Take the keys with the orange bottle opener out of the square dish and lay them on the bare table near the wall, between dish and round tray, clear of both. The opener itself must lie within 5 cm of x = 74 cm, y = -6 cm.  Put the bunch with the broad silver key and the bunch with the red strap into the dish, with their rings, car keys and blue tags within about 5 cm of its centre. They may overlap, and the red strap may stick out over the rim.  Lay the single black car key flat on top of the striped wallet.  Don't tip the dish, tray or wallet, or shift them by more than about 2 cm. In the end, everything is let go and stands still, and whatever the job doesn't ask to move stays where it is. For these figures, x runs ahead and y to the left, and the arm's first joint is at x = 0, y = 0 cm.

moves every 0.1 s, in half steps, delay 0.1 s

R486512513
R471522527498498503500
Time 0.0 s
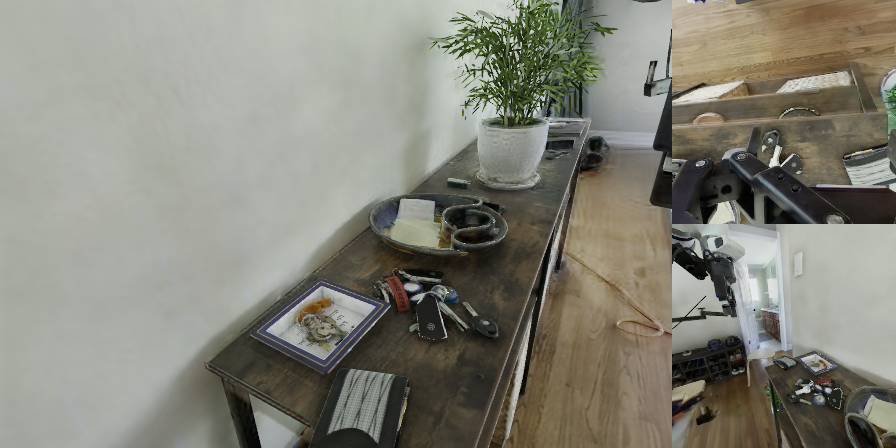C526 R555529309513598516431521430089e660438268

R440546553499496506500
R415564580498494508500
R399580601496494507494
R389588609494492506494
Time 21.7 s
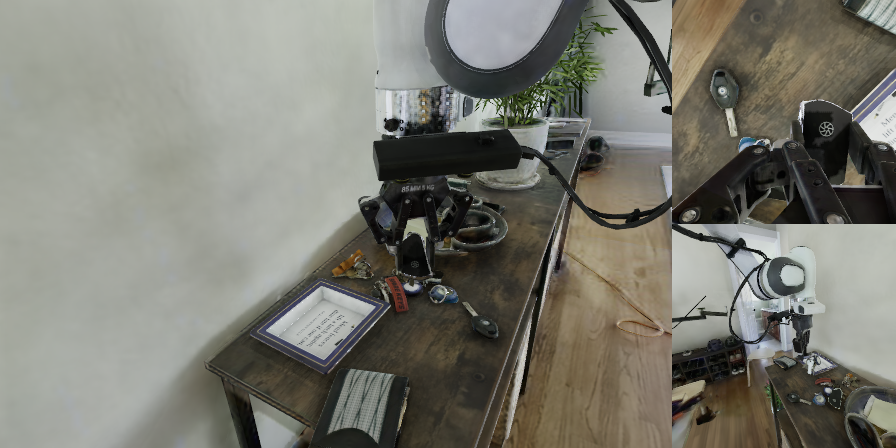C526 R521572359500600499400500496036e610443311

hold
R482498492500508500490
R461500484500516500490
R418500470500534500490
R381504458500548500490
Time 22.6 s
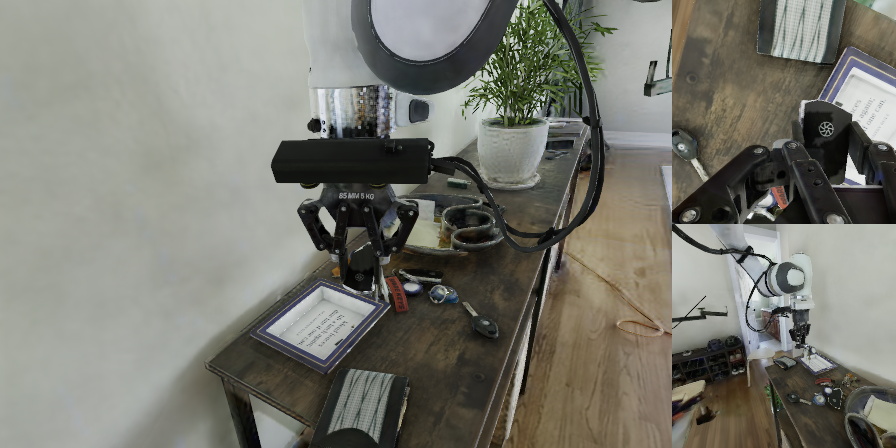C526 R500570349498600498403499525036e600449312

R414582518505530496490
R439602539506518497490
R461602549507512495490
R467592550508508498490
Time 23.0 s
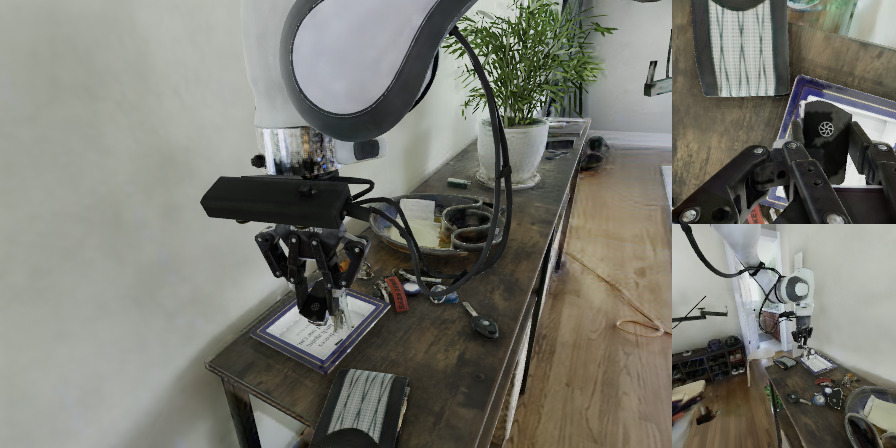C526 R488579348500600496407501538036e590458315

R468580548509506500490
R471572543509504500490
R474566541509502500490
R477562540509502500490
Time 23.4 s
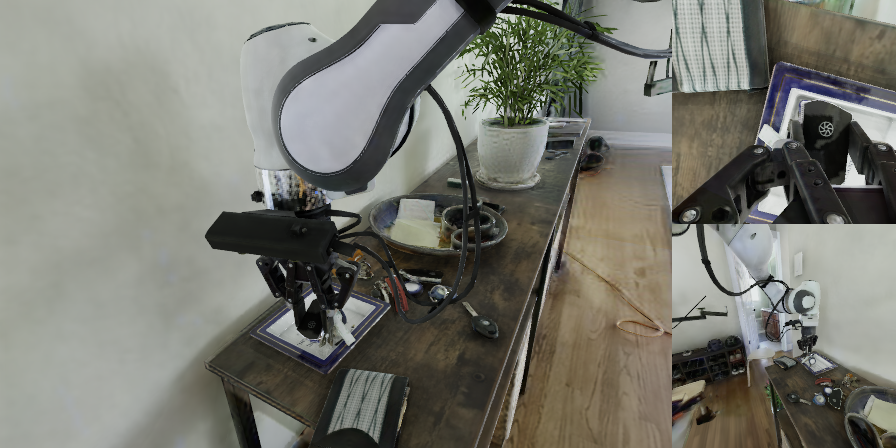C526 R486590353500600496408502540036e584466319

R481546533509500500490
R486530524509500500490
R493522512507500500516
R499516506507500500516
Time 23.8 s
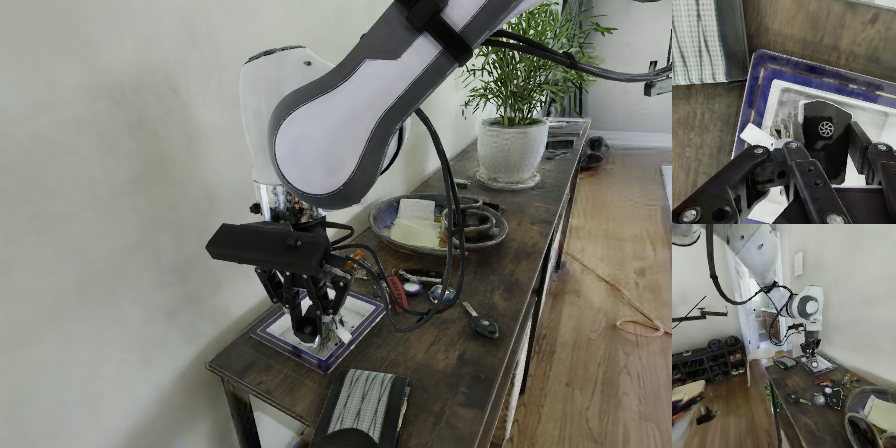C526 R484594356500600496409501541036e582470320

R499516506507500500516
R499516506507500500510
R499516506507500500500
R499516506507500500500
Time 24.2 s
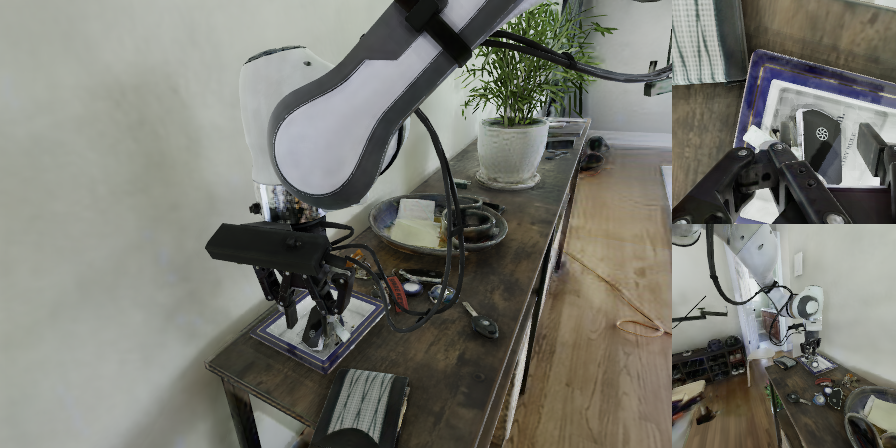C526 R484594356500600496409501541052e582470320

R499516506507500500500
R499516506507500500500
R500512504
R501510503
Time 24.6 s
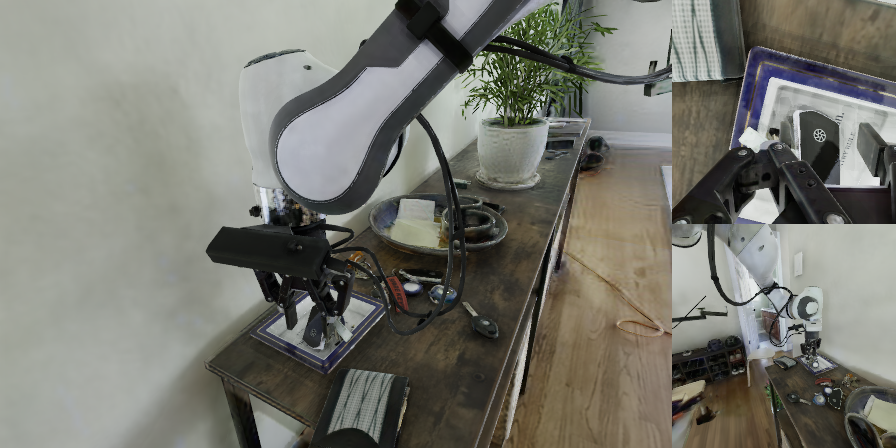C526 R484595357500600498408501540052e581470320

R502506501
hold
hold
R502496501
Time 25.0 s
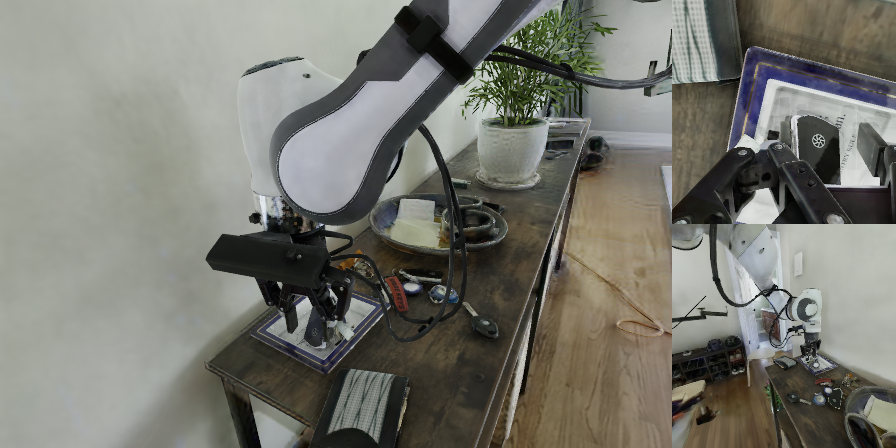C526 R484596357500600500409500540052e581471320

R502496501
R502496501
R501496498
R501496498
R501496498
R501496498
R503474499
R503452499
R522412515500490500500
R546384529498480499500
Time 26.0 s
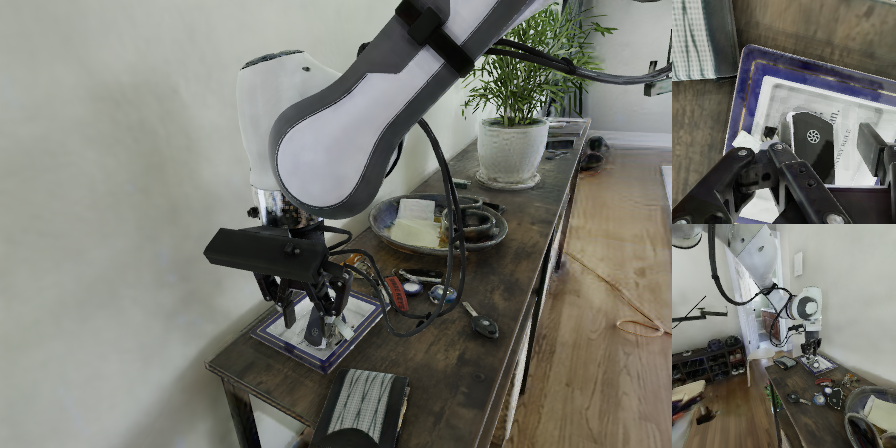C526 R483593358499600501409499541052e582469320

R581392548498464496500
R608414561496452495500
R630454572495440497495
R641486576493432496495
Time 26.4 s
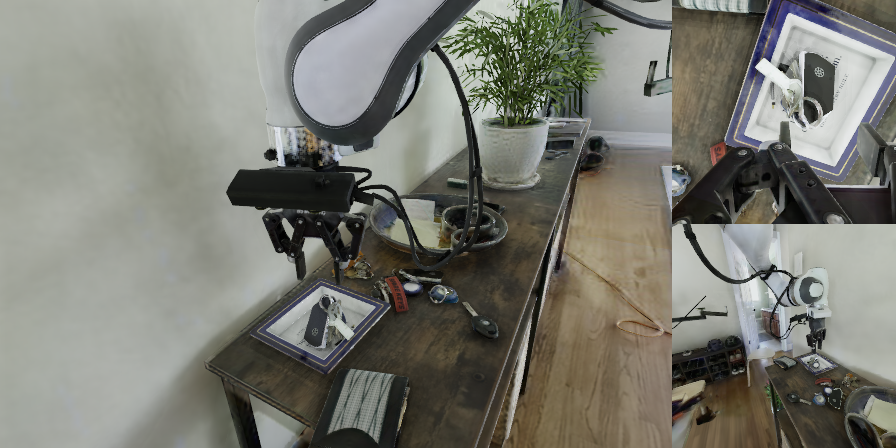C526 R491578368499600502403499526051e589461320

R634506572495426497493
R619514566496424500500
R588532543496444502500
R562548524496464502500
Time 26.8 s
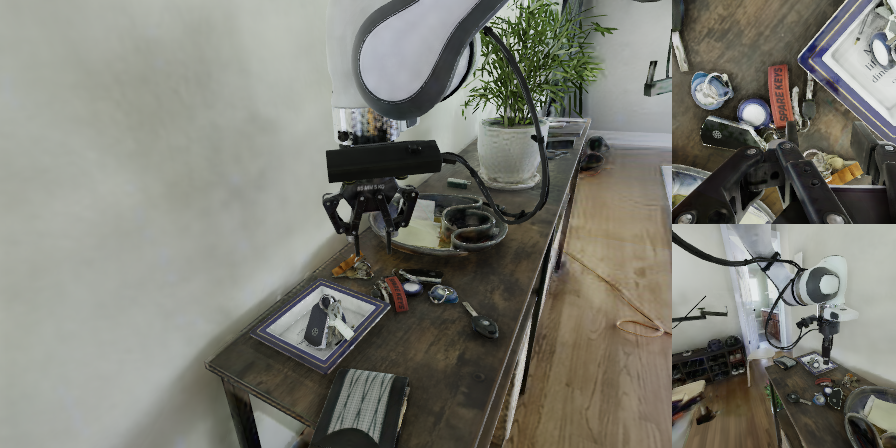C526 R511579382501600501400501493043e598456324

R532560504496480502500
R511568493497486501500
R496568491497490501500
R492566493498492503500
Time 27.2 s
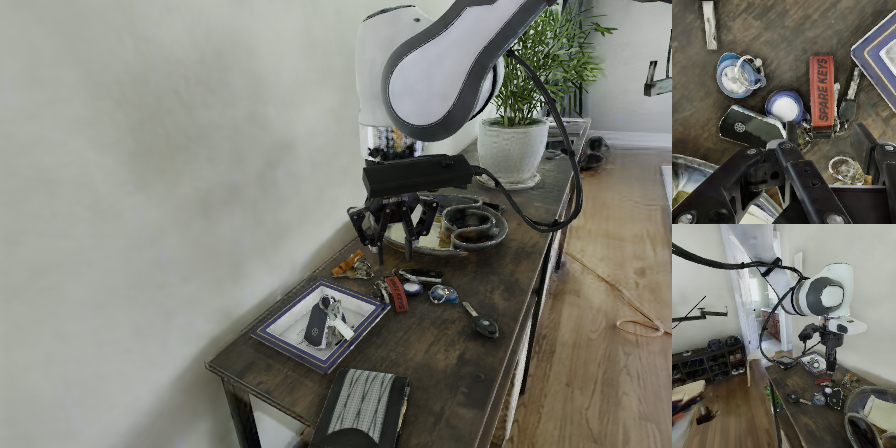C526 R518587384501600500401501484043e600457327

R490560497498494503500
R492554498499494502500
R493538500
R492522502
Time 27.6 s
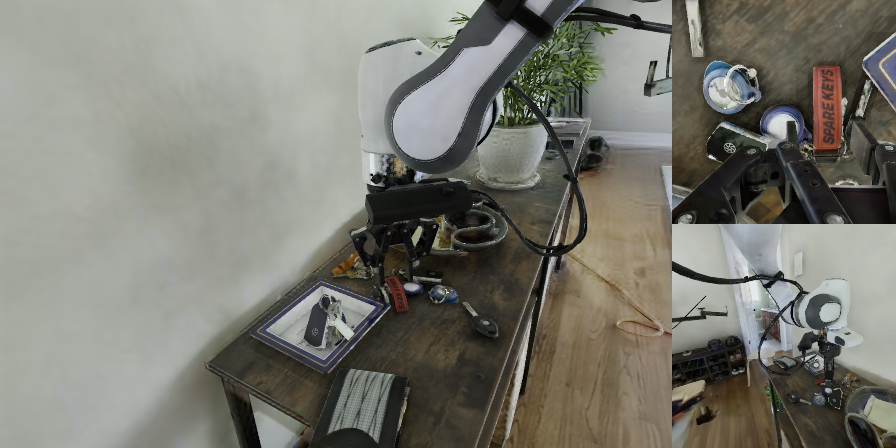C526 R518595383501600500401501483043e597460329

R492512502
R491506504
R491504504
R491504504
R491504504
R492506502
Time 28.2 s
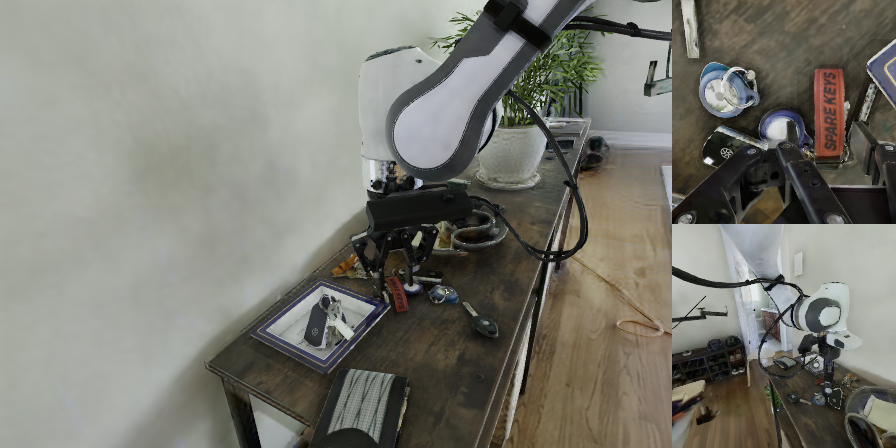C526 R518596383501600500402501482043e597461330

R495506501
R496504500
hold
hold
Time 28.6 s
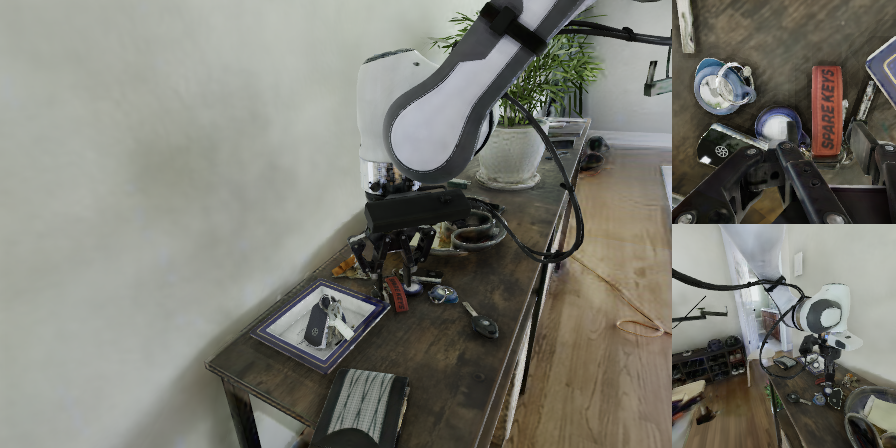C526 R517597384501600500402501481043e596462331

hold
hold
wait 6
R503498499497500501460
R503498499497500501460
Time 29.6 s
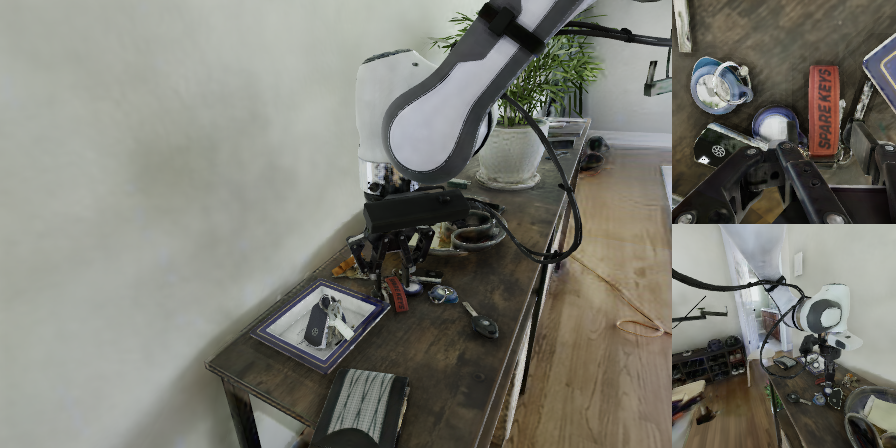C526 R516597384500600500402500481042e596462331

R503500499498500499460
R502500497500500500469
R500500496500500500478
R500500496500500500479
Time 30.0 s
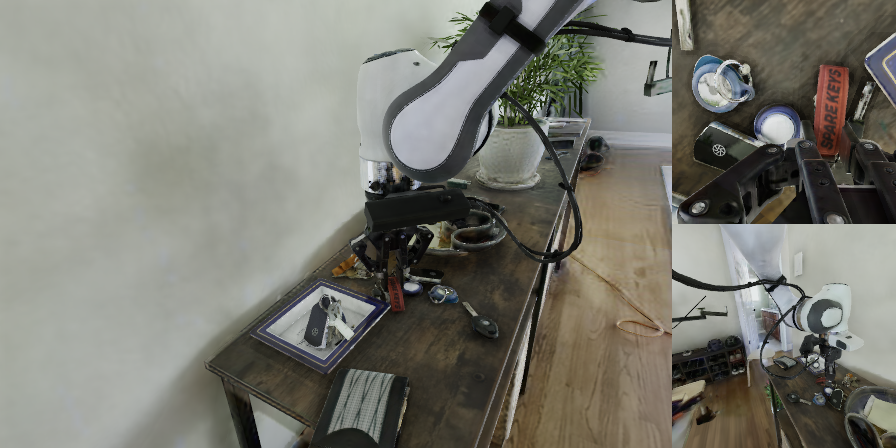C526 R517597384500600500402500481022e597462331

R502482497500500500479
R502462497
R502432497
R504406498
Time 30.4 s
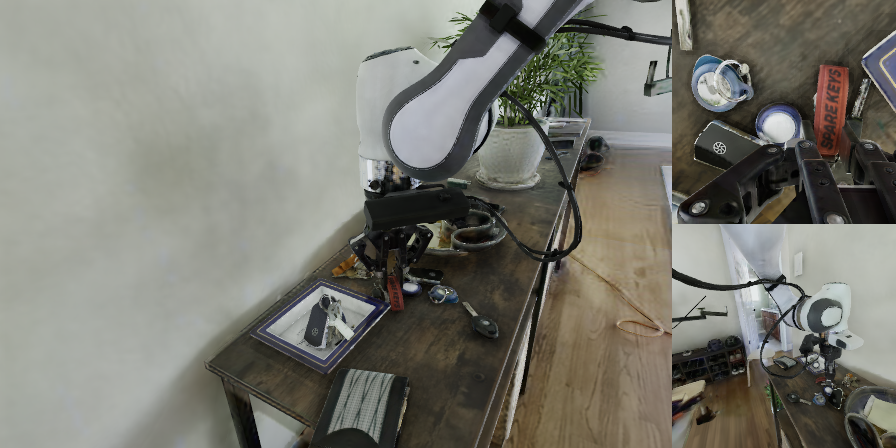C526 R516596384500600500402500481022e597461330

R505372496
R506350497
R503340490
R499338486
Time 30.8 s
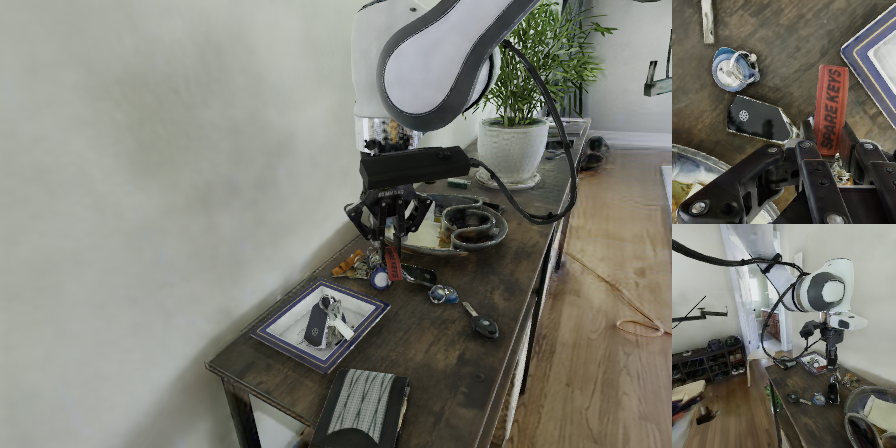C526 R516580384500600500402500481022e601455326

R489368471
R480398459
R482442467
R489474480
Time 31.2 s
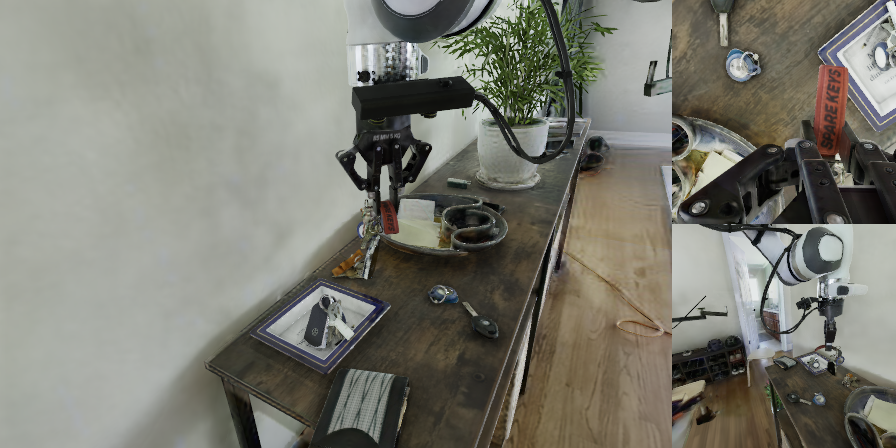C526 R514560380500600500402500479022e607448320

R496492491
R498496496498506499490
R497496498498506499490
R497496501500506500490
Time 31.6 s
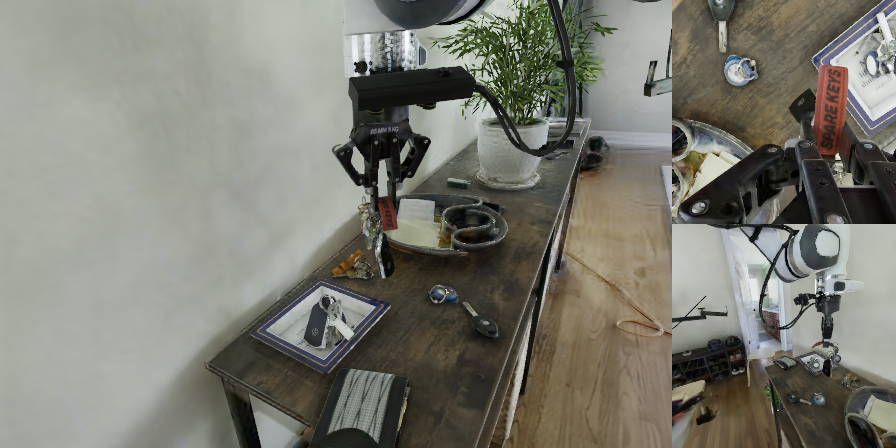C526 R513559378500600500402500479022e607447319

R496496502
R496496502
R497496501
hold
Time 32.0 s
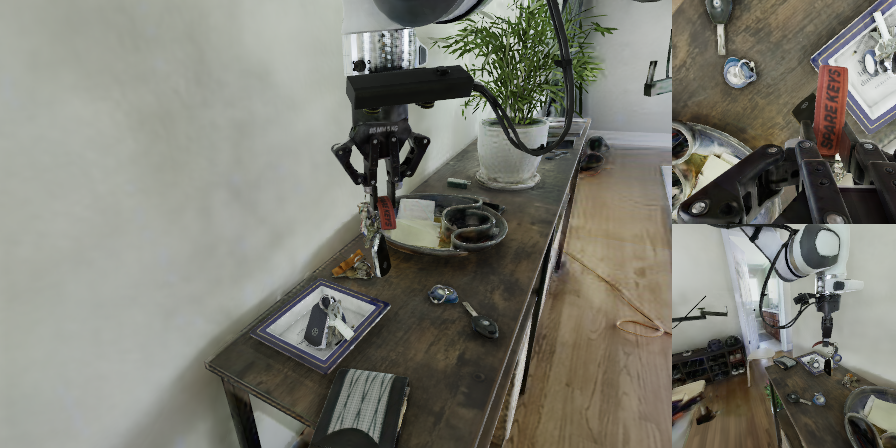C526 R513558378500600500402500481022e607447319

hold
hold
hold
hold
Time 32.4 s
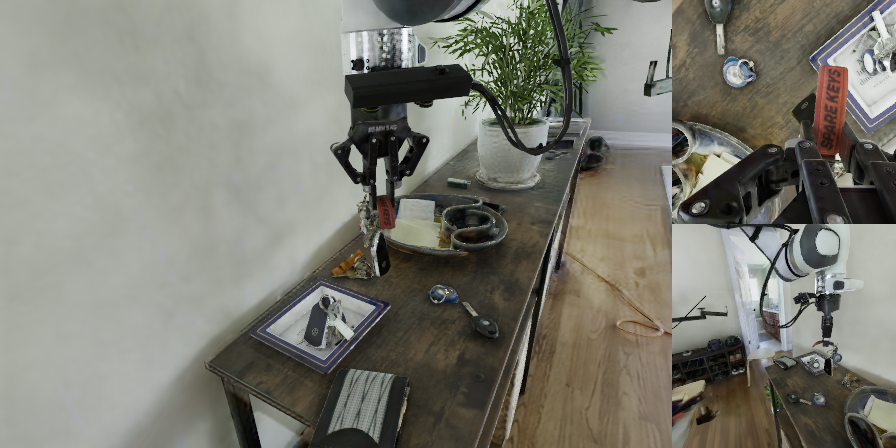C526 R513558378500600500402500481022e607447318

hold
hold
hold
hold
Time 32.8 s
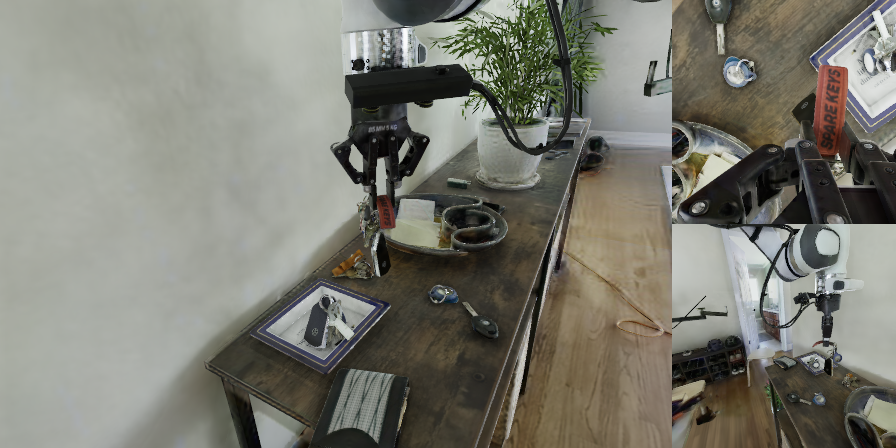C526 R513558379500600500402500481022e607447318

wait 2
R491502488500478500490
R480502475500454500490
R471504463500432500490
R464506454500420500490
